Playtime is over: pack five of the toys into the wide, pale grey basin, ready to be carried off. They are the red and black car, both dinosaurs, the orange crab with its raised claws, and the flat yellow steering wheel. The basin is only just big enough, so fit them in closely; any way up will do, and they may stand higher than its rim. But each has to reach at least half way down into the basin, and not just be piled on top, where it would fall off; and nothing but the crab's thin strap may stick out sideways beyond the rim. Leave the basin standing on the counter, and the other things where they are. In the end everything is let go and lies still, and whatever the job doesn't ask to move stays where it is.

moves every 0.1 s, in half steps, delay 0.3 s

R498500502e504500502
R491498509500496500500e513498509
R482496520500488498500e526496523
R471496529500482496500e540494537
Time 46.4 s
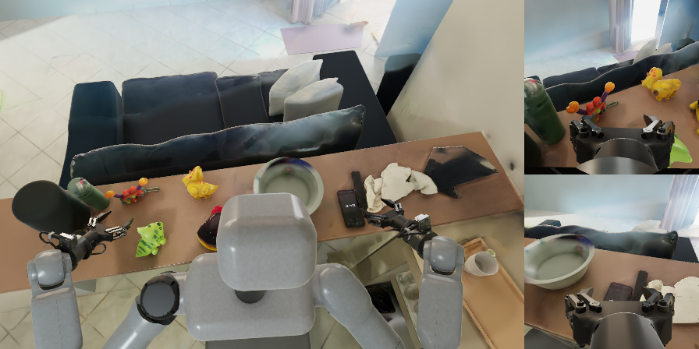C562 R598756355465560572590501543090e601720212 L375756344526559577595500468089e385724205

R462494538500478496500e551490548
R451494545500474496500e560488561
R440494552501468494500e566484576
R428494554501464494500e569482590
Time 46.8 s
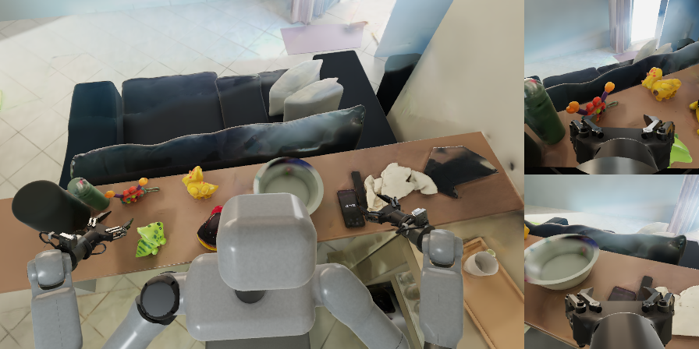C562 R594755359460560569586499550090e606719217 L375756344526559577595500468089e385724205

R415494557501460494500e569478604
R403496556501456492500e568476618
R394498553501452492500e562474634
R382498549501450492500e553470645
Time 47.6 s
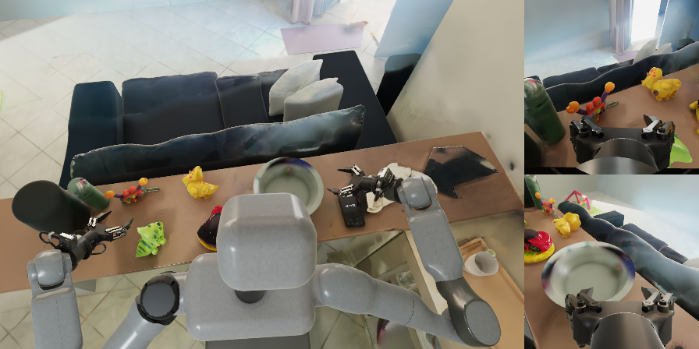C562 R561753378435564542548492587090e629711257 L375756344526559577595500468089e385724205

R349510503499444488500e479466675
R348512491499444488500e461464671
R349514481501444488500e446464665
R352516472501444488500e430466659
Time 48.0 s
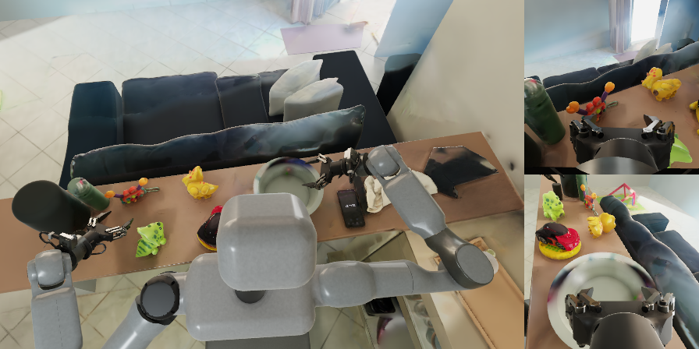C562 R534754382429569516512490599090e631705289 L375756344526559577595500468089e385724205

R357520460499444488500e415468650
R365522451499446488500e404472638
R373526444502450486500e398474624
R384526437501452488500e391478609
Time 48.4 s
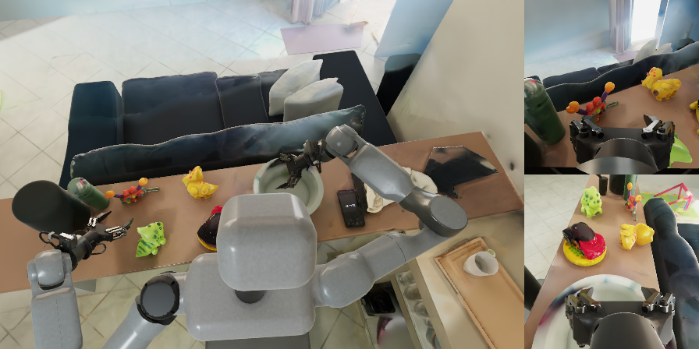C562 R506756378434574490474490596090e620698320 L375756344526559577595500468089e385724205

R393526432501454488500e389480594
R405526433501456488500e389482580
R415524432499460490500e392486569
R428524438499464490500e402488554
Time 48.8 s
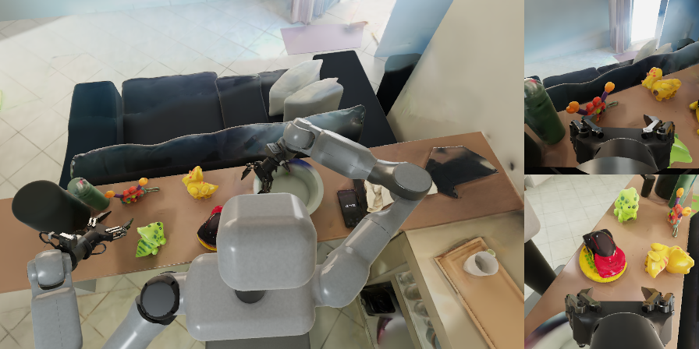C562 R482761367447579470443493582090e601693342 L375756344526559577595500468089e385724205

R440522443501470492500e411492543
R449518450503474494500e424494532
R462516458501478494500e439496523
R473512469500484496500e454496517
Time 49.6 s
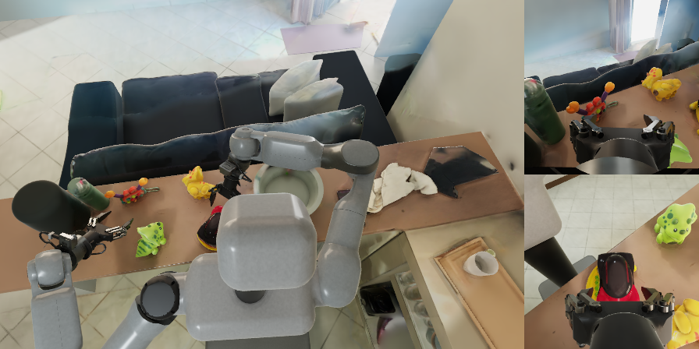C562 R460767348470584454416499554090e571690359 L375756344526559577595500468089e385724205

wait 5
R497510494
R491520489
R492526481
R492526481e484490502
R496518485e486484500
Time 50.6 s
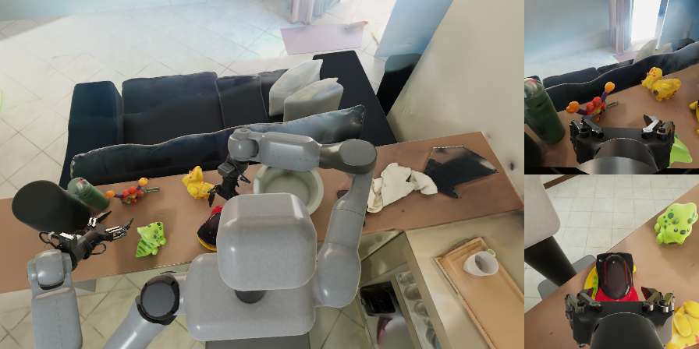C562 R459769347470584455416498554090e570690360 L375756344526559577595500468089e385724205

R497516488
R494518485
R494524481500498498500
R498518486
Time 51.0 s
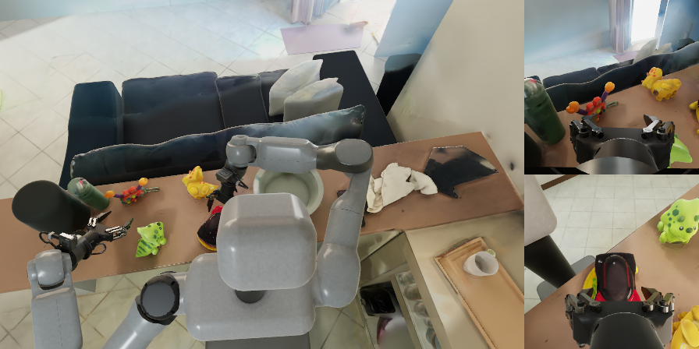C562 R458773345470584454416499554090e568689360 L375756344526559577595500468089e385724205

R495516487
R493520487
R498516486
R498514486
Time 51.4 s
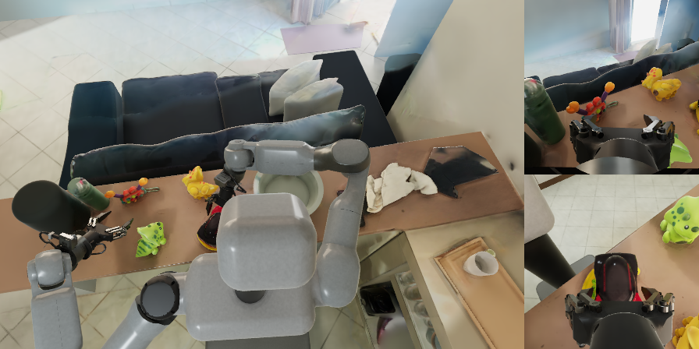C562 R456777343471584455415499553090e566690361 L375756344526559577595500468089e385724205

R495514489
R495518487
R495518487
R499510490498498500460
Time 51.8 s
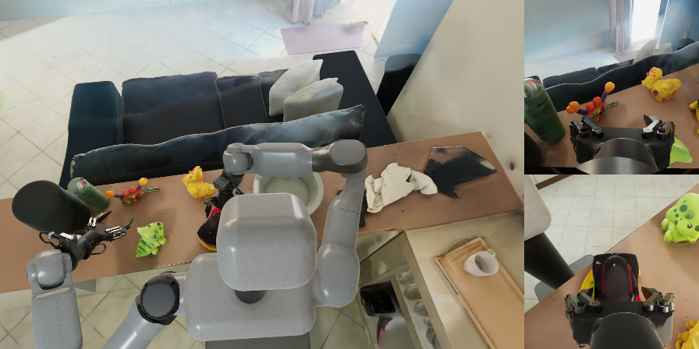C562 R455780341470584455415499553090e565692361 L375756344526559577595500468089e385724205

R501504492498498500460
R500500498500500500460
R500500498500500500460
R500500498500500500460
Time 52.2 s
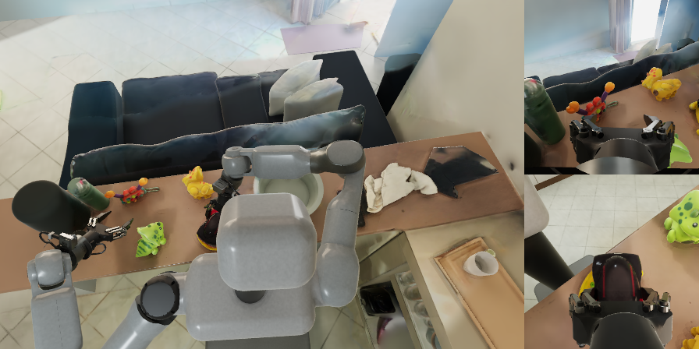C562 R454783339471584454415499553082e564693362 L375756344526559577595500468089e385724205

R500488498
R500476498
R500444498
R498420502
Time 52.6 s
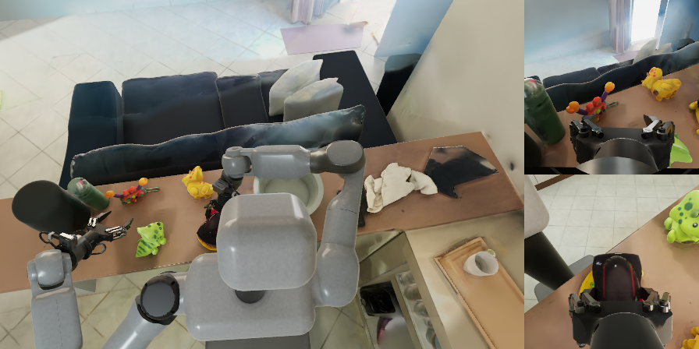C562 R454783339471584454415499553082e564693362 L375756344526559577595500468089e385724205

R497414506
R497420506
R498422504
R498422504e502446486
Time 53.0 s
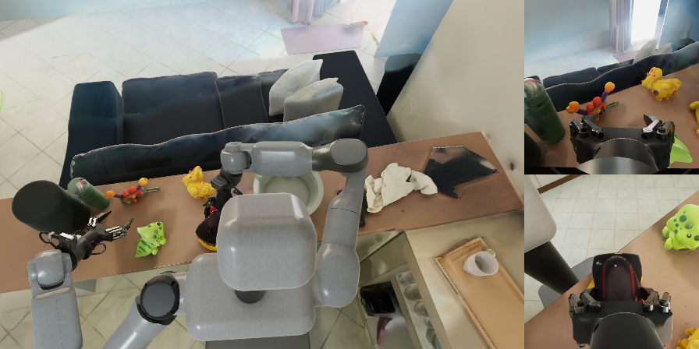C562 R455773338471584453415500553082e565689361 L375756344526559577595500468089e385724205

R497450506e501460488
R499480510
R502496502
R500496502
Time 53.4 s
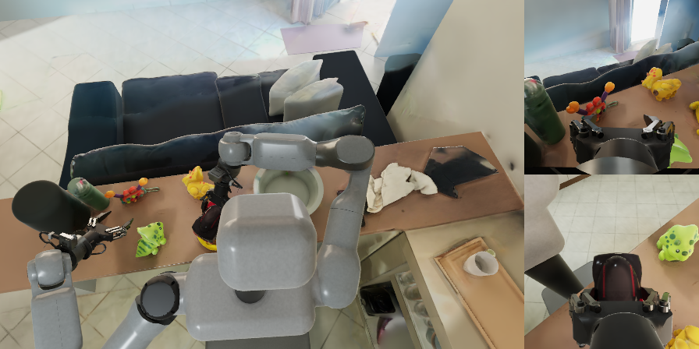C562 R454759338471584453415500553082e566681359 L375756344526559577595500468089e385724205

R500494500
R500494500
R500496500
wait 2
R503498508502500500490e506498499
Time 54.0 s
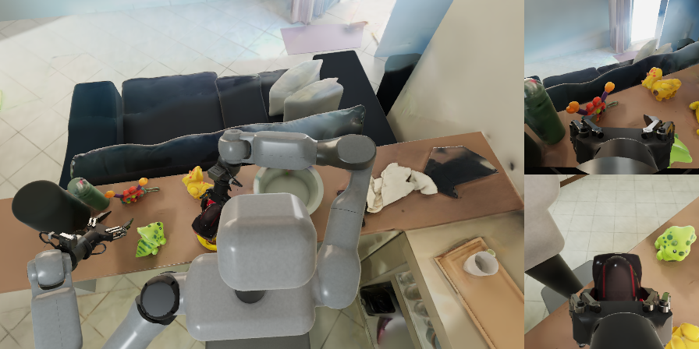C562 R455758339471584454415499553082e566679358 L375756344526559577595500468089e385724205

R511496529508504505490e523500492
R523494561515510508490e550500485
R540490591521514512490e575502474
R558484613529518515490e597506462
R578478631534522516490e614510448
R595468641538524518490e624516433
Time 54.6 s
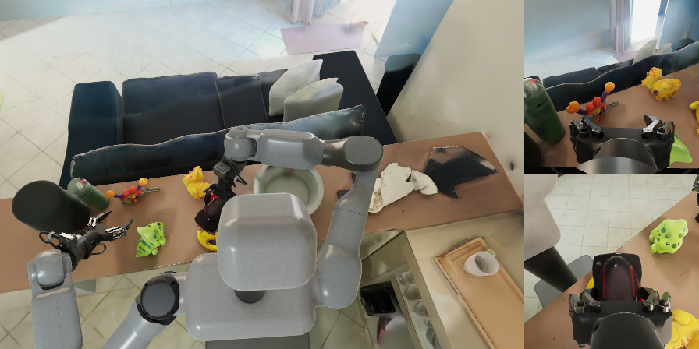C562 R458757347467586461417493555082e573680356 L375756344526559577595500468089e385724205

R613460647542526519490e630522418
R633452643546530517490e632528402
R648446635549530515490e625536385
R662440620549530513490e616542374
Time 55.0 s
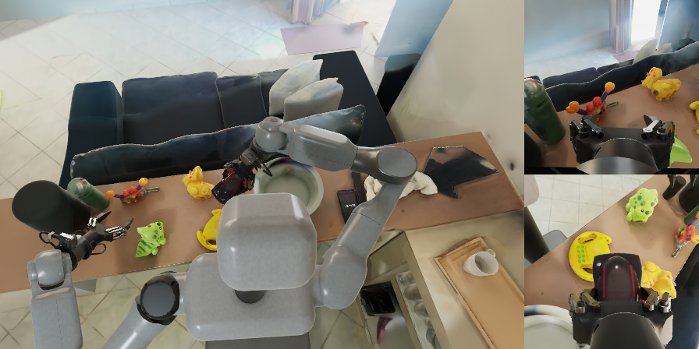C562 R473753373453588489427469561082e593682346 L375756344526559577595500468089e385724205

R672436605547530511490e603550364
R676434586547530509490e588556357
R674436565546530507490e572560355
R668440543542528505490e554560359
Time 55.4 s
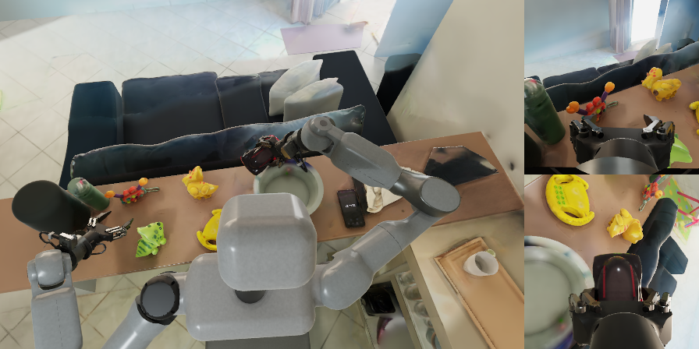C562 R502743399447580528442442557082e616689324 L375756344526559577595500468089e385724205

R658446527538526502490e539560367
R643452514534526500490e523556378
R623462501528522499490e514550395
R597474493522516498490e505542414
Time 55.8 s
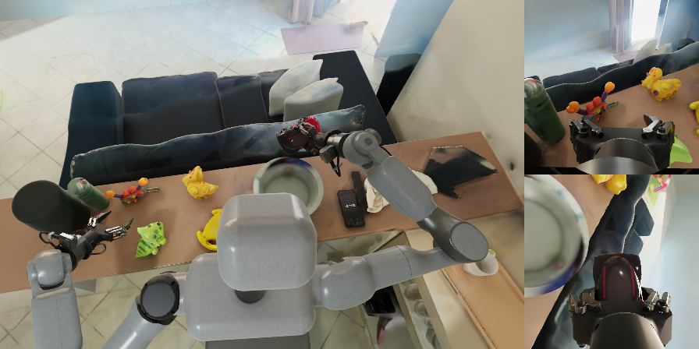C562 R535731412453565560453424546082e629699298 L375756344526559577595500468089e385724205

R573478494516514498490e501532436
R543486495510508499490e498520462
R516492498e500508484
R504494500
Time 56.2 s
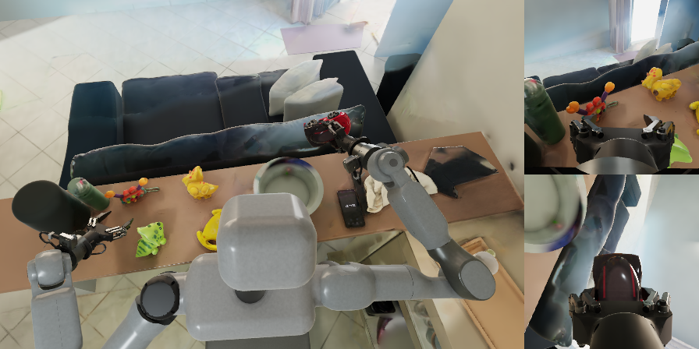C562 R557724413464553576458417537082e632708280 L375756344526559577595500468089e385724205

R500496502
hold
hold
L504500502e496500504
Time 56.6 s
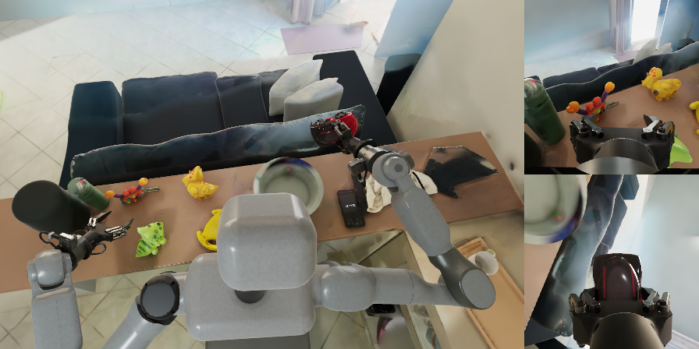C562 R561723412465551579458416536082e632710275 L375756344526559577595500468089e385724205

L511498511500508502500e485496510
L525496525502516504500e469494525
L536496538501524506500e456490537
L547498545501530508500e444486550
L561498553503536510500e435482563
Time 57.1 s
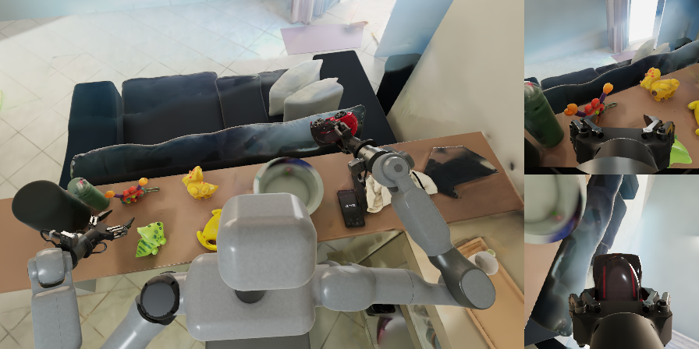C562 R561723412465551579458416536082e632710275 L377755346528559576594501465089e383723207

L573498554503542512500e431478577
L585502554500546514500e427474593
L595504553500552514500e428470607
L605508548500556516500e432466621
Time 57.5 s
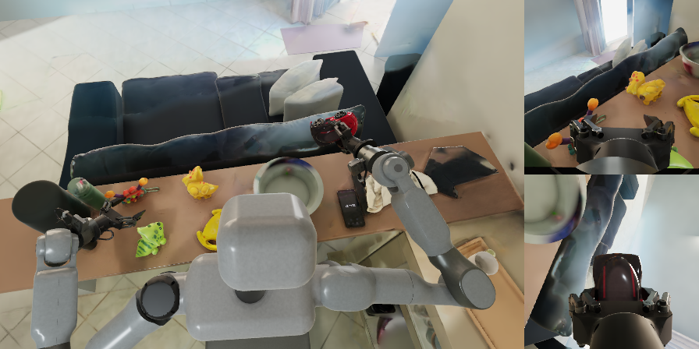C562 R561723412465551579458416535082e632710275 L388754355541560569583508444089e372720218

L610512542500558518500e441462632
L617516531500562518500e452458642
L618522521500564520500e466456649
L616528511498566520500e479454655
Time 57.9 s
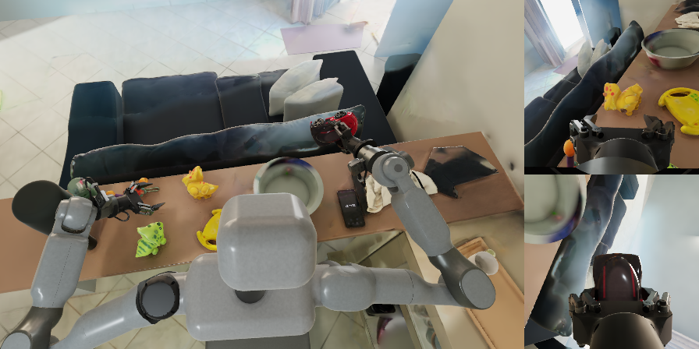C562 R561723412465551579458416535082e632710275 L408755365557565551555516418089e358713241

L613530500498566522500e495454658
L603532493500564522500e511454654
L598536483499566524500e526452652
L589538478497564524500e540456647
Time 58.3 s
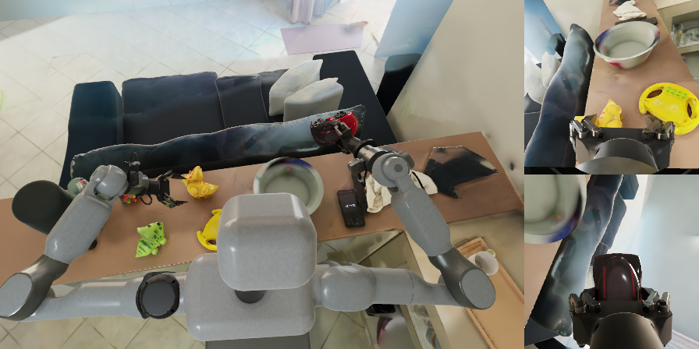C562 R561723412465551579458416535082e632710275 L433760369564574521509521403089e352704271

L579538475497562524500e551458638
L565540473497558524500e561462625
L557538472500554522500e566464612
L547534475500550520500e570468598
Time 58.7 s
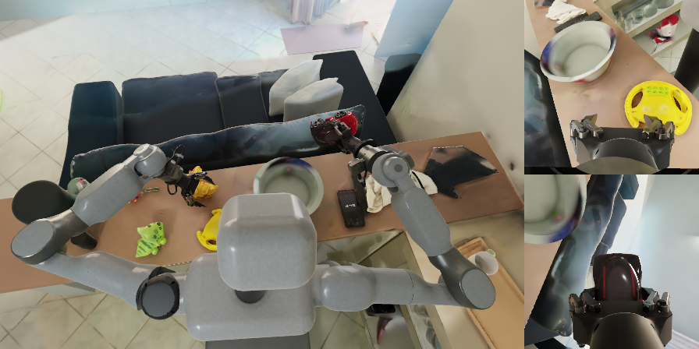C562 R561723412465551579458416535082e632710275 L453767365554584493460518410089e357695302

L539530476500546520500e571474586
L530526481500540518500e568478574
L524522483500534516500e560482559
L517518488500528514500e551486546
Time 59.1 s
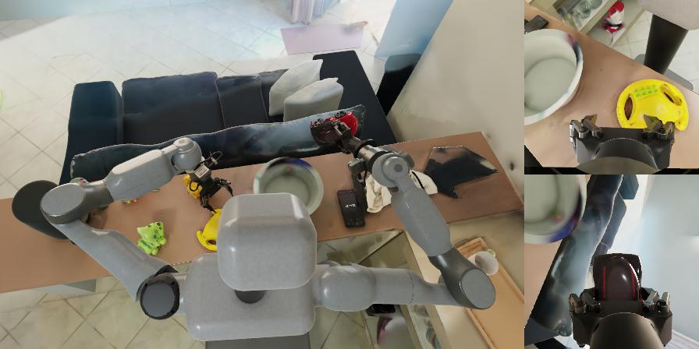C562 R561723412465551579458416535082e632710275 L465774359534591475427509432089e370688324

L513512493499520510500e539490532
L506508497500510504500e522496519
L500506500e508498505
hold
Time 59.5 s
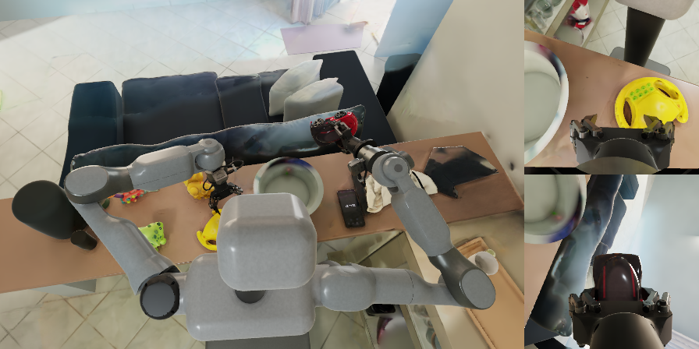C562 R561723412465551579458416535082e632710275 L470778355518593469413500451089e381685335

hold
hold
hold
L502512498500502502460
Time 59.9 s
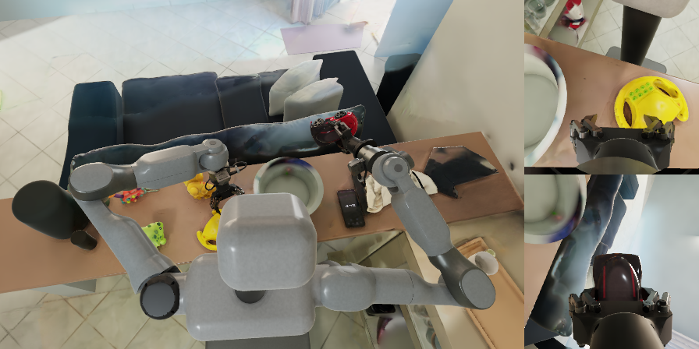C562 R561723412465551579458416535082e632710275 L470779355516593468412499453089e384684337

L502524496500504502460
L502518496498502500460
L500518496498500500471e514480504
L502524496500500500483e517476506
L499528494500502502492
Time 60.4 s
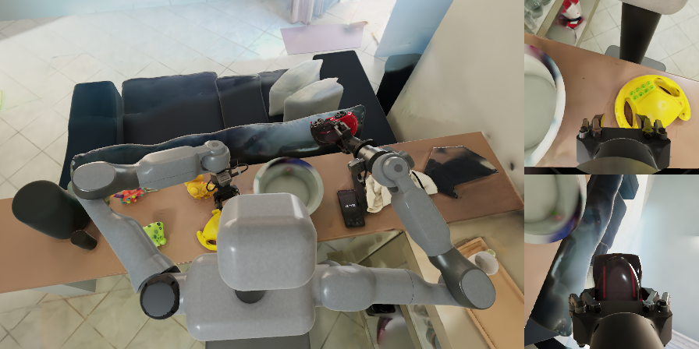C562 R561723412465551579458416535082e632710275 L470781355515594468411499455054e385684338

L501526492
L505526490
L503526490
L503524488e511496507
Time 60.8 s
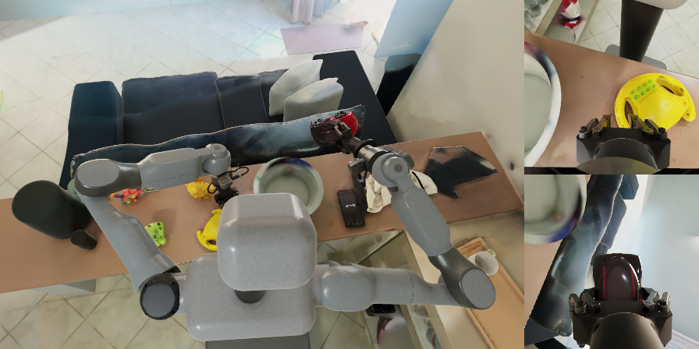C562 R561723412465551579458416535082e632710275 L471785354515594468411499455032e387682339

L503524488e511494507
L501520488
L501520490
L503520490
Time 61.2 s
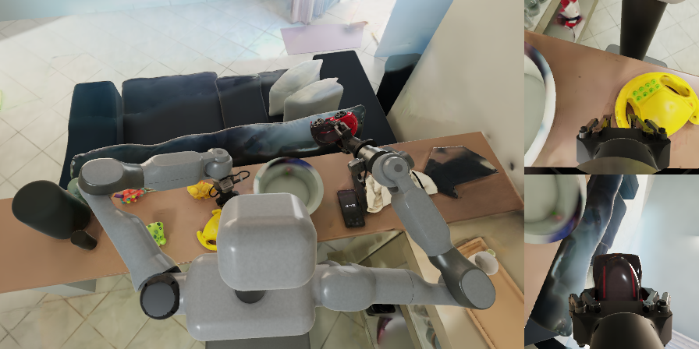C562 R561723412465551579458416535082e632710275 L472790353515594468411499455032e388683340

L503520490
L501514492500500500468
L501506494500500500468
L500502498500500500478
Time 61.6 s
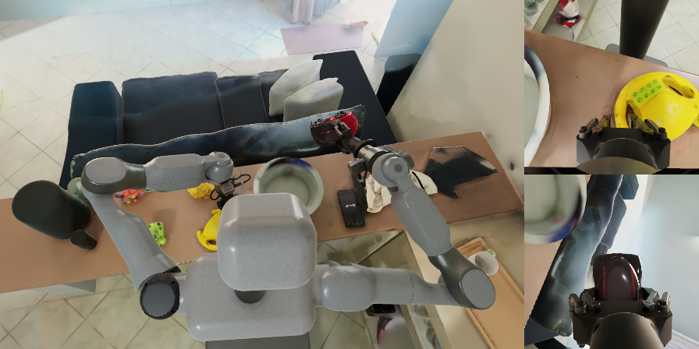C562 R561723412465551579458416535082e632710275 L472794352515594468410499455032e389684341

L498502498498500500478
L498502498498500500478
L498488500
L500476500
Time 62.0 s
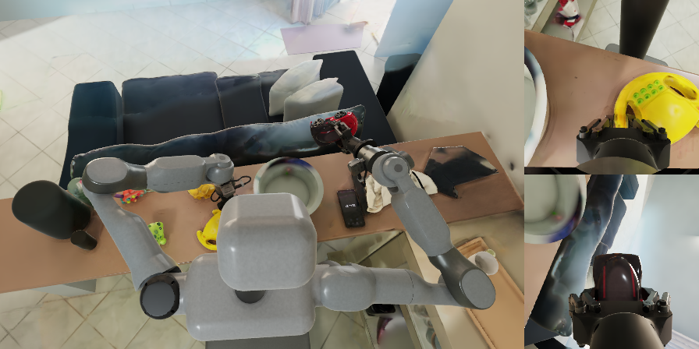C562 R561723412465551579458416535082e632710275 L472795351515594468410499456023e389684341

L502446502
L502424500
L504420504
L504426502
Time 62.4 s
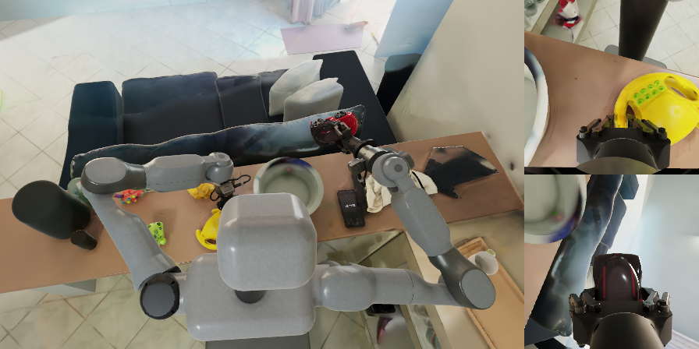C562 R561723412465551579458416535082e632710275 L472792350514593467410498456023e389683340

L502430502e502448480
L502428502e506442479
L500458502
L500486500
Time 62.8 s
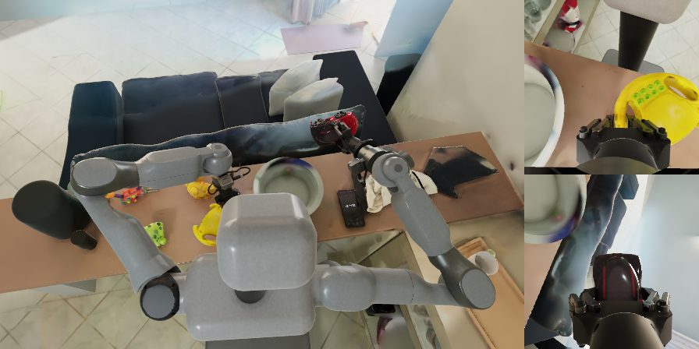C562 R561723412465551579458416535082e632710275 L472777351515593467411498455023e387676337

hold
hold
L512498501500496498490e506496503
L549492511499482492490e517492510
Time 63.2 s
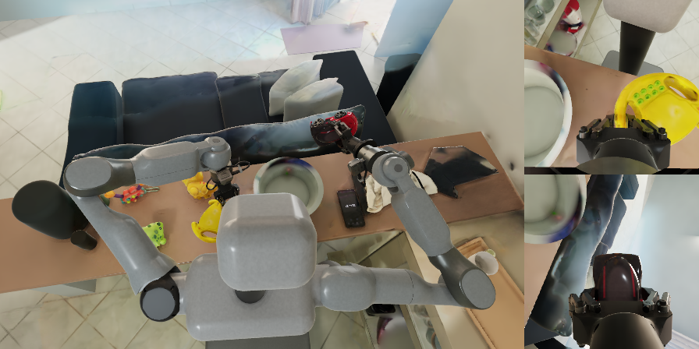C562 R561723412465551579458416535082e632710275 L472770351515593468411499455023e388670335

L595482529498464484490e530490517
L631474557498450478490e544486525
L648466585501438476490e555484528
L647464609502428480490e563484529
L633466625504426484490e569484528
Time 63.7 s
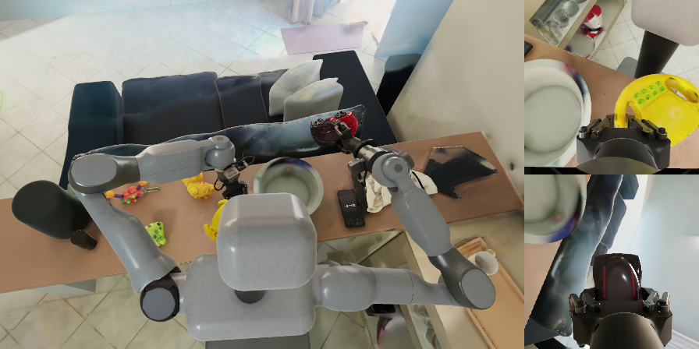C562 R561723412465551579458416535082e632710275 L486768354528591470420505440022e392668337

L610472633507428491490e572484526
L580478630506430497490e570486522
L554484613506438503490e563490517
L532490592505450507490e555492514
